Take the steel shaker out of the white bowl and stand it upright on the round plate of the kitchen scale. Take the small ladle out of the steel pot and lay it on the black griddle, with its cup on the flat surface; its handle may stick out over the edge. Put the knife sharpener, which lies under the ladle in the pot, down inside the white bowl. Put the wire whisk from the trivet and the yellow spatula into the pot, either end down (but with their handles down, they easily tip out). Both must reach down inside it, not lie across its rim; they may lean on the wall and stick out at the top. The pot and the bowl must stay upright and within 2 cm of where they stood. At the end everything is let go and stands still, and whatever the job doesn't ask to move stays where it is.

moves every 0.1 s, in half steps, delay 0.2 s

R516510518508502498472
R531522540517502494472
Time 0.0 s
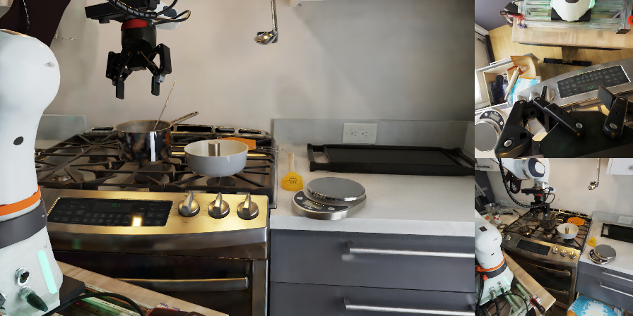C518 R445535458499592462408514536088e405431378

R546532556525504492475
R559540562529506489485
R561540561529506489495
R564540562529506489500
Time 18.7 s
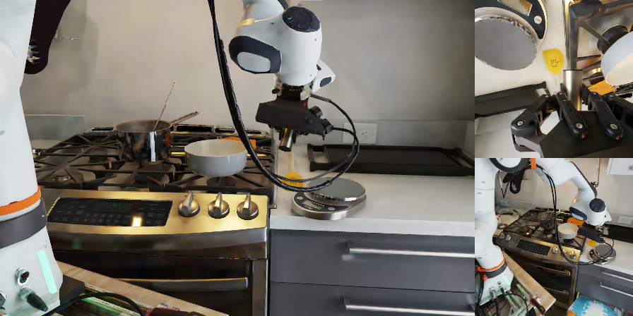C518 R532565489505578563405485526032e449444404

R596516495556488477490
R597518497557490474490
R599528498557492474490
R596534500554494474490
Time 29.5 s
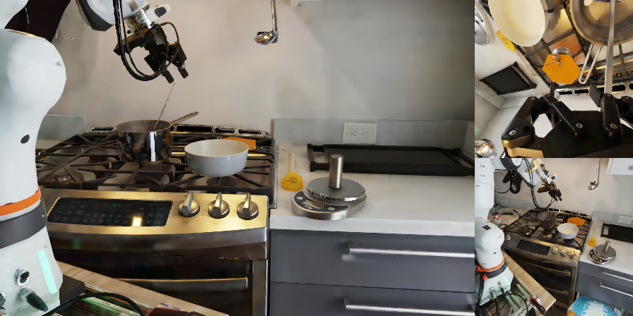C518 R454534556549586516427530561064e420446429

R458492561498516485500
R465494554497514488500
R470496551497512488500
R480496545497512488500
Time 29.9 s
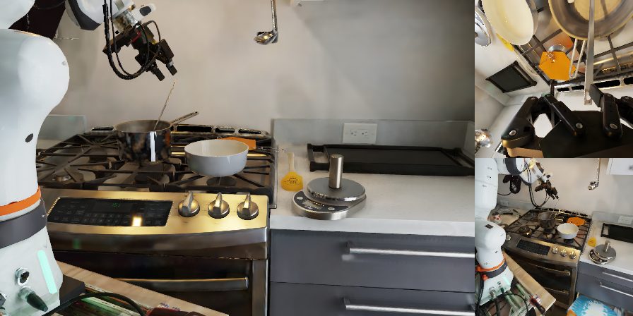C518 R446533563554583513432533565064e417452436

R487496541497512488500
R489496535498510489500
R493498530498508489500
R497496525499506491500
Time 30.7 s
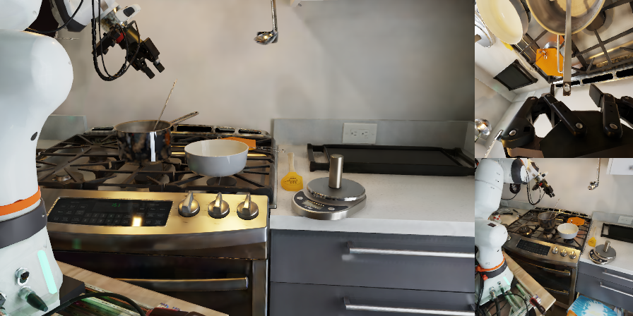C518 R436532572559580509439537570064e411463447

R506498513498506492500
R510500508499504494500
R513500506499504494500
R517498501497502495500
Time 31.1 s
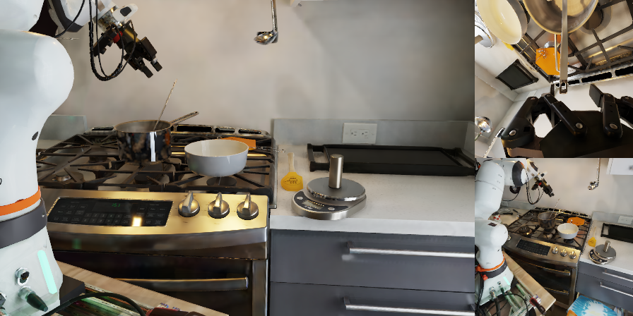C518 R434531574560579508441538571064e409467449

R516498500497502495500
R516498500497502495500
R512500500
R507500500
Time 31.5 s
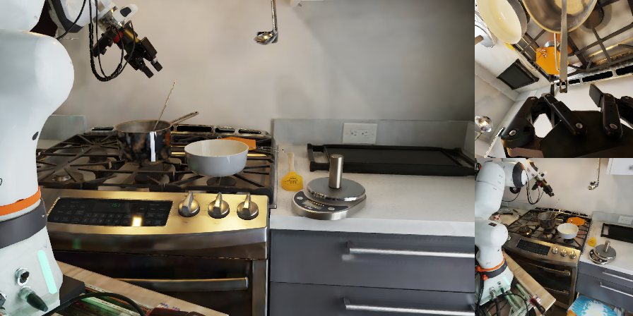C518 R435531574561579507442539572064e409468450

hold
hold
hold
hold
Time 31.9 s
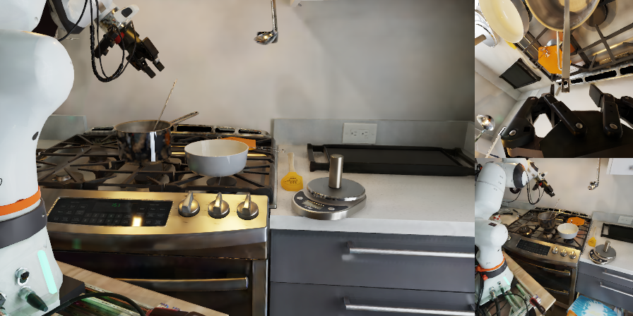C518 R437531574563578506443540572064e409469451

hold
hold
hold
R518522498500502500490
R535538500502506499490
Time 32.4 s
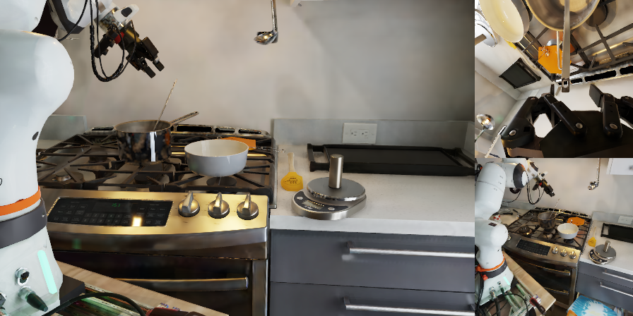C518 R436531574563578506443540572064e409469451

R542546500503506498493
R545550501503506498500
R540546504506504499500
R532540506507502500500
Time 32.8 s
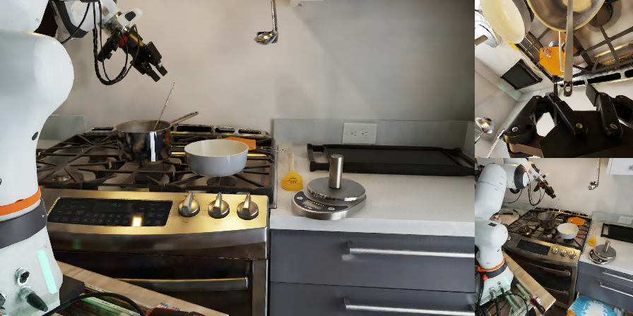C518 R440535574563577504444542572054e410470452

R524530504507502500500
R521526504507502500500
R518522503507502500500
R516522504507502500500
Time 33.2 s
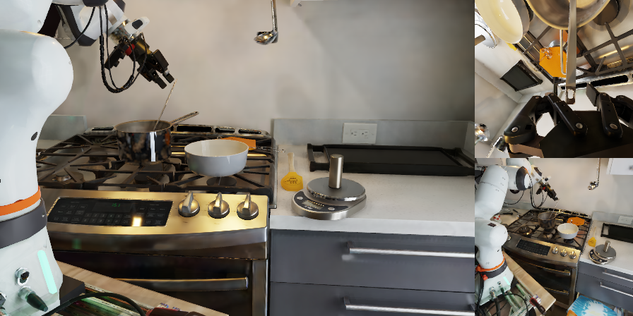C518 R444540574564577503445542572055e412472453

R518522503507502500500
R518522503507502500500
R518522503507502500500
R513518502507502500500
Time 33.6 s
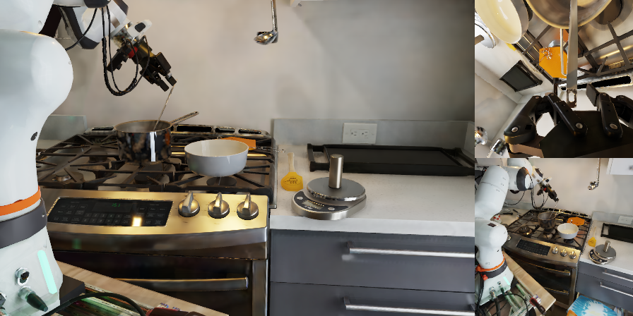C518 R446542574564577503445542572055e412473453

R510514501507502500500
R505510501507502500500
R505508501507502500500
R505508501507500500500
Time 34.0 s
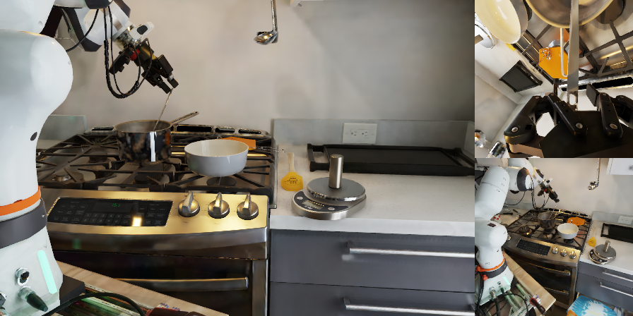C518 R447544574564577503445542572055e413473453

R505508501507500500500
R506506499
R504500495
R503494493
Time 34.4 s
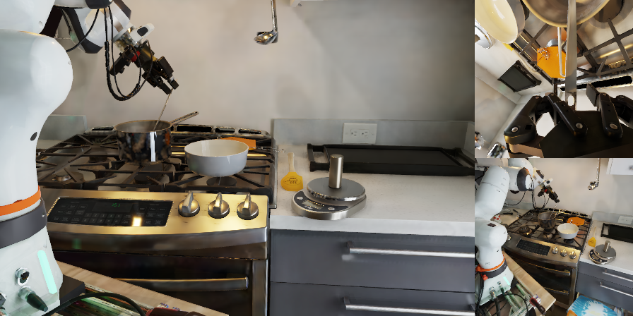C518 R448545575563577505445540573055e413473453

R500490493
R499490494
R498494497
hold
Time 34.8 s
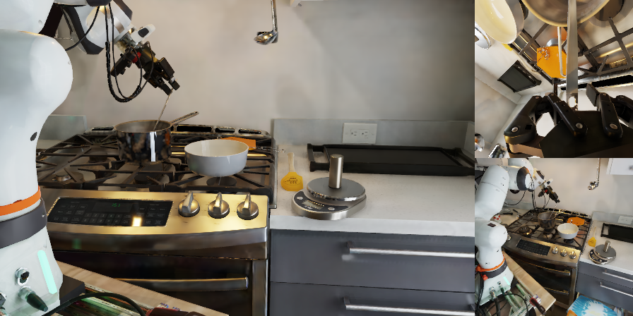C518 R448545575563577506445540574055e413472453

hold
R499506503
R499504503
R499502503
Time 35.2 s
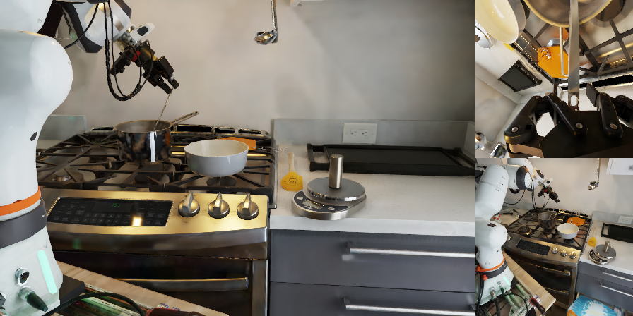C518 R448545574564577506445540573055e413471452

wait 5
R499502503500502500460
R499502503500502500460
R499502503500500500460
R499502503500500500460
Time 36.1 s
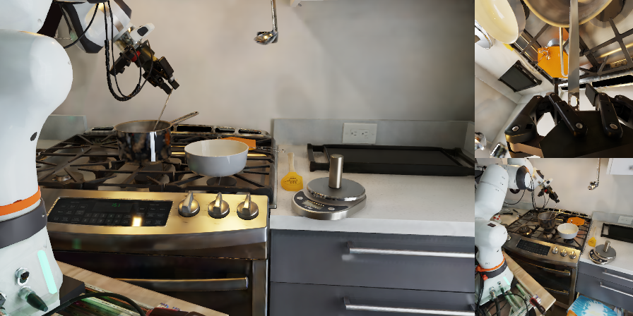C518 R448545574564577506445540574047e413471452

R499502503498500501468
R499502503498500501478
R499502503498500501482
R499502503498500501482
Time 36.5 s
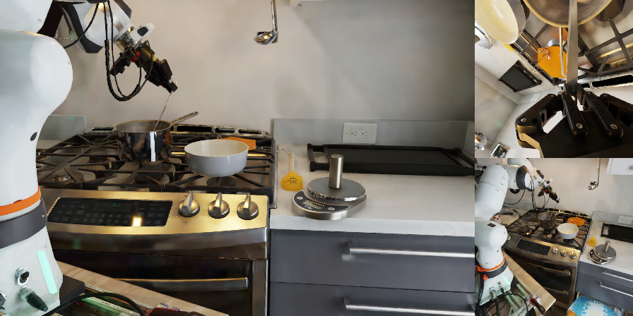C518 R448545574564577506445540574018e413471452

R501502502498500501482
hold
hold
hold
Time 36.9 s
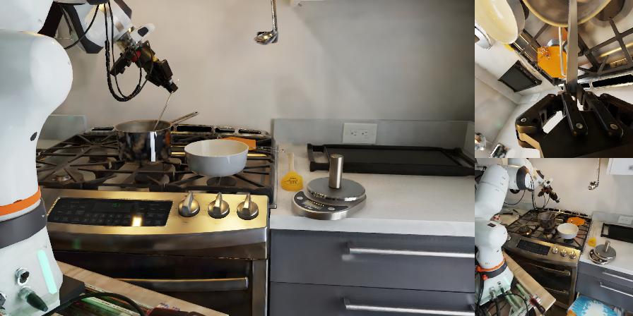C518 R448545574564577506445539574018e413472452

hold
R497472499
R496448498
R498408497
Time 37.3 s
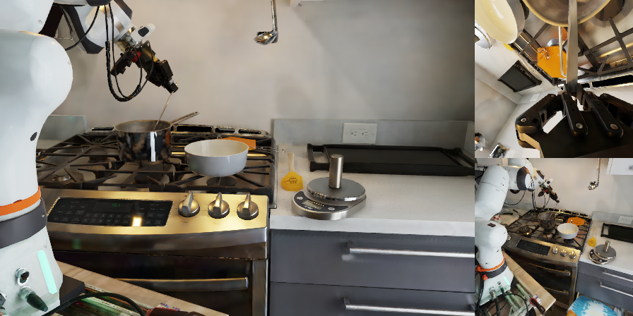C518 R448545575563577506445540574018e413472453

R496380493
R495358489
R494350487
R494390487
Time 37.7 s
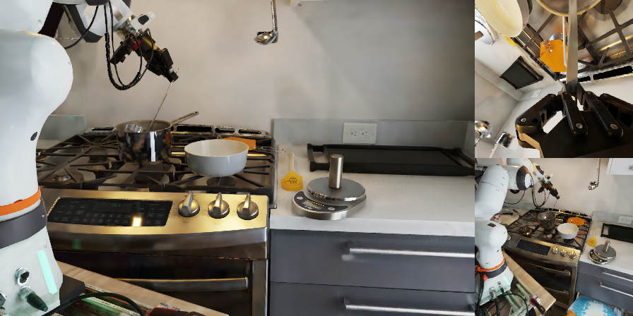C518 R449534576564577506445539574018e413472452

R495436489
R498476489
R501496490
R501500490
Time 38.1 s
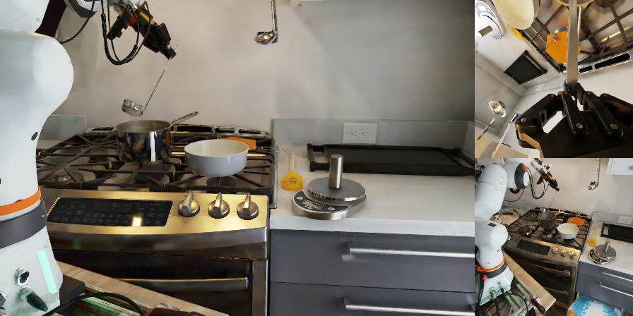C518 R448518576563577506445539574018e411470452

R500498493
R500498493
R501498495
R500498496
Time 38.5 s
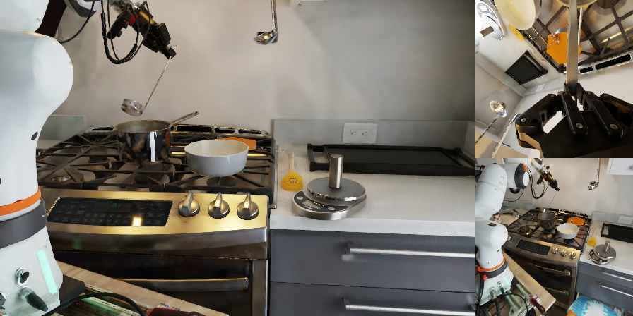C518 R448518575563577505445540573018e411470452

R500498496
R500498496
R500496496
R500496496
R500496496
R501496497
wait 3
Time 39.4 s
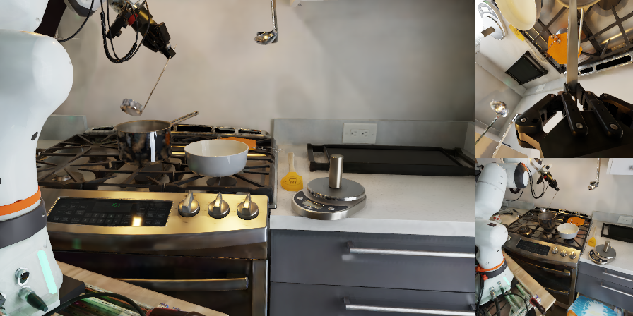C518 R448517575563577505445540573018e411469451

hold
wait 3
R522510494496488500490
R543520486489476502490
R565530476483462503490
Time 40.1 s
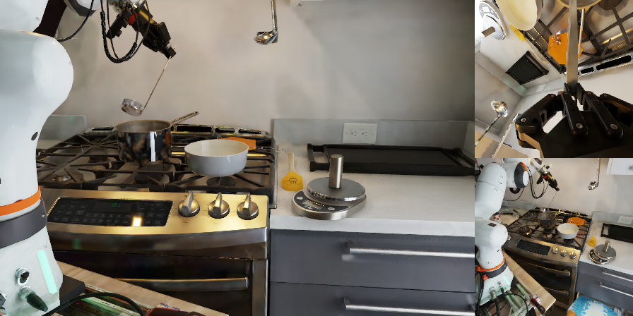C518 R448518574563577505445540573018e412469450

R580534465479454504490
R556524468484464505490
R549526465483462503490
R543528467483456503490
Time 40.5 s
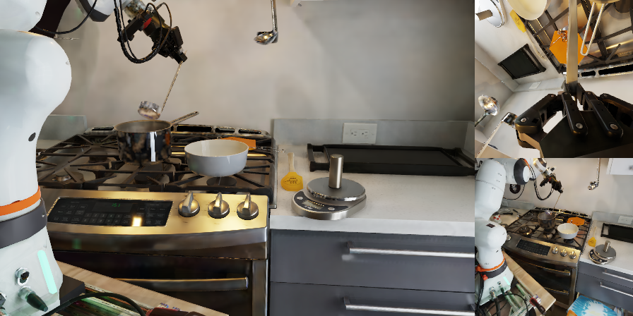C518 R459522573562578509434545561018e417463446

R527522474488464503490
R536526471485462502490
R545528470483456503490
R531522478488464503490
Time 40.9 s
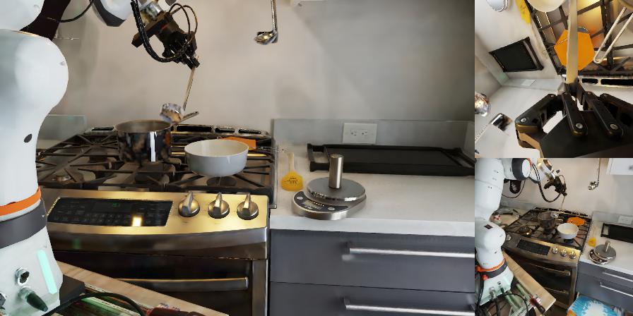C518 R468526568559580513425548545018e422457441

R542526477487460501490
R546528476487456501490
R532522483488462500490
R541524479488460500490
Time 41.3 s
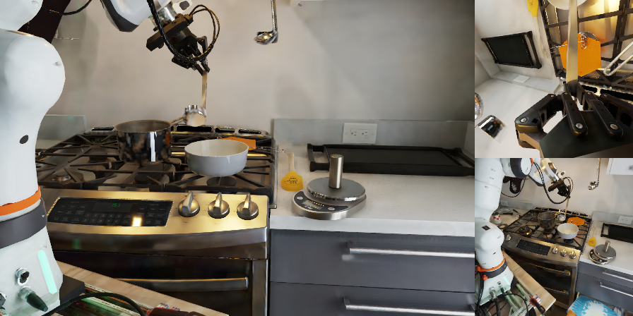C518 R476530565556581517418550527018e426454436

R546526479486454499490
R531520486488462500490
R542524484488460500490
R546526484487456498490
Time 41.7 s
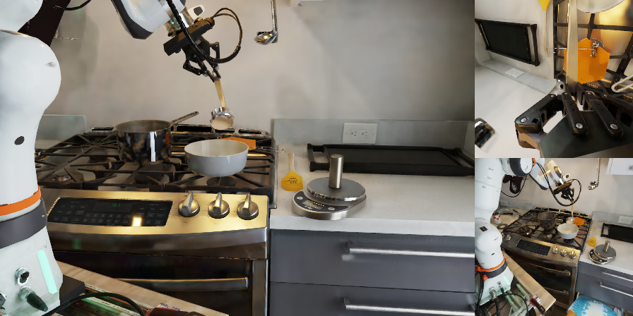C518 R485535561552582522415552508018e430452433

R534520491490462499490
R542524488490460499490
R547526488490454499490
R535522495492462498490
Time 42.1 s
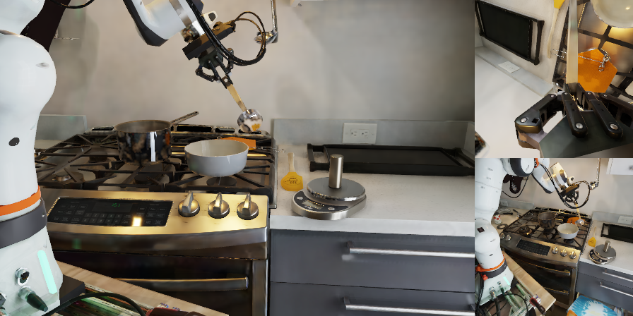C518 R494539557549584525415552490018e434451430

R545526493492458498490
R549532496491454496490
R537528503495460499490
R549534503493458497490
